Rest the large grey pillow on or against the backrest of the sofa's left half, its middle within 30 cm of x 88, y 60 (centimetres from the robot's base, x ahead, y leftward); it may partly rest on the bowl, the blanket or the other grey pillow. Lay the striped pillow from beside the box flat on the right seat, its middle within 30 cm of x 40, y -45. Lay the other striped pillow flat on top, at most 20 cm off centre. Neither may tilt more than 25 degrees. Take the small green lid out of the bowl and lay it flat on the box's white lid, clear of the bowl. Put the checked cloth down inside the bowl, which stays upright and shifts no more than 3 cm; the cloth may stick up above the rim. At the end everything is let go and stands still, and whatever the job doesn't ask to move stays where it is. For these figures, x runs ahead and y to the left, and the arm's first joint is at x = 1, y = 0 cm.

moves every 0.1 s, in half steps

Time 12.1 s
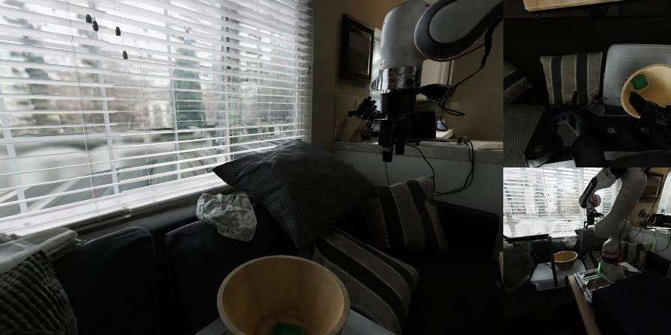C512 R589532406506600505427508432087e670429326

R479520492499510502500
R459542484498520504500
R439560479499528506500
R444554482499524506500
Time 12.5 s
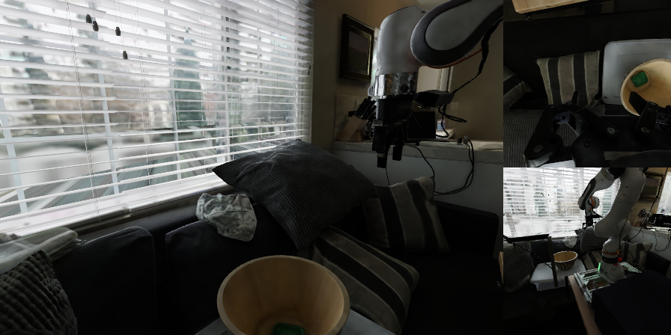C512 R585536404505600505422507437087e667428328

R440558482499526506500
R436558480498528508500
R429564476498532508500
R443552481497526505500
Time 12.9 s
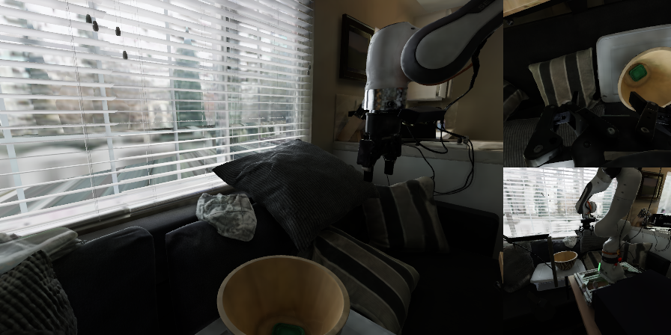C512 R577545401502600504415504447087e660427333

R439556479497528505500
R434558481498530508500
R424562478498534508500
R437550482496526507500
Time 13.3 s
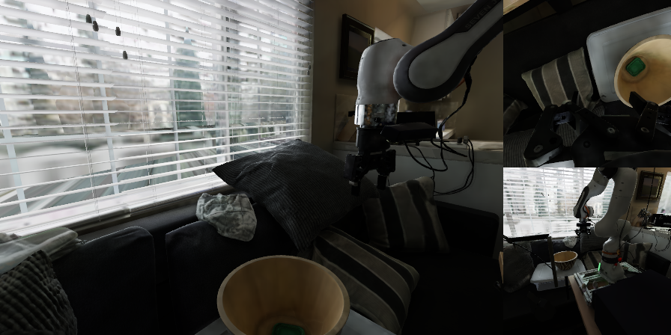C512 R570553398500600504409502459087e653426338

R434552481496528507500
R428554483496530507500
R418560480496534509500
R432548484496526507500
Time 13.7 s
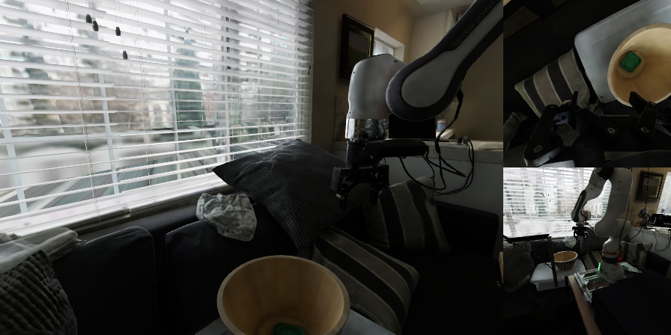C512 R562561395498600503404499471087e645427344

R429552485496526507500
R427556484496530507500
R419564483499532506500
R435552488500524504500
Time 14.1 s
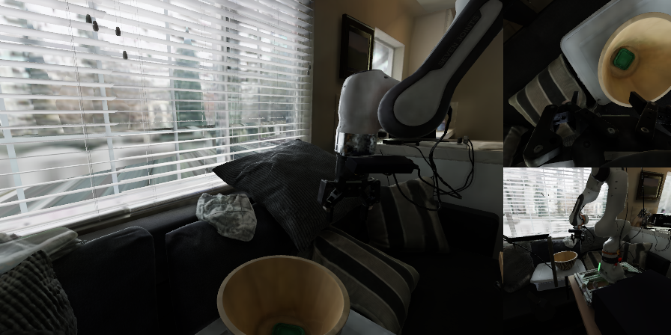C512 R554569392495600502401495485087e637428351

R433556487500526504500
R428558487499528506500
R421564483498532508500
R434552485497524505500
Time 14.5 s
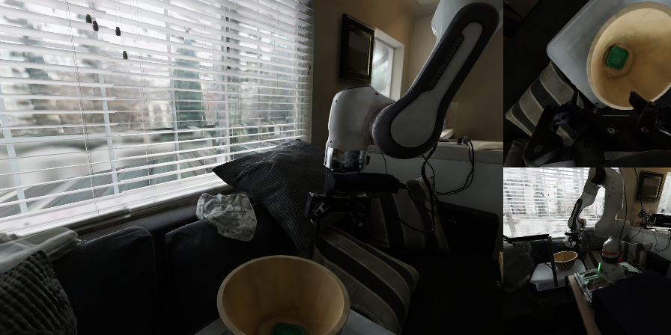C512 R546577389492600502400493498087e629432358

R435558488497524505500
R433562491499526506500
R427570491501528507500
R441558493500522504500
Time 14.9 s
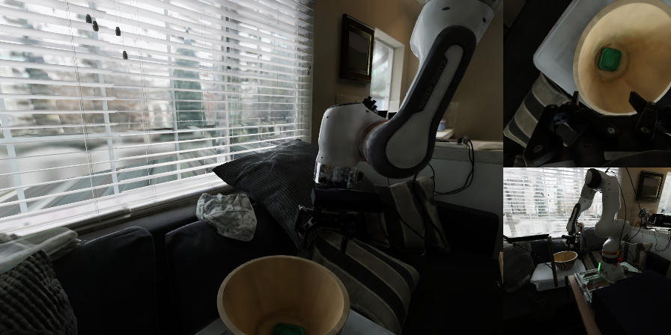C512 R538585386490599502401490510087e620437363

R441564493500520504500
R440568495500522504500
R434576494502524505500
R435588492502522505500
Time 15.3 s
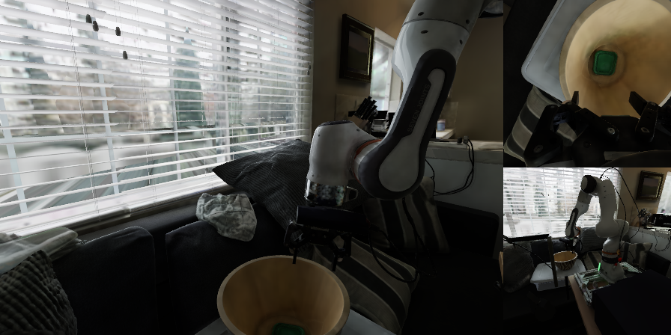C512 R532594384489599502403489520087e610443366

R437594491502518505500
R440598495502516505500
R447602499503512504500
R453602501503508504500
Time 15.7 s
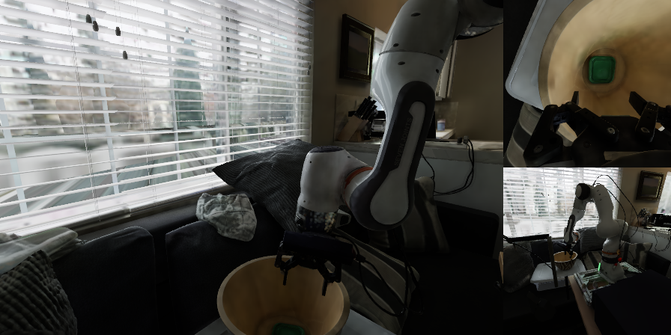C512 R526607381488599502404488527087e599453366

R458600504504506502500
R464578505
R466568506
R468556506
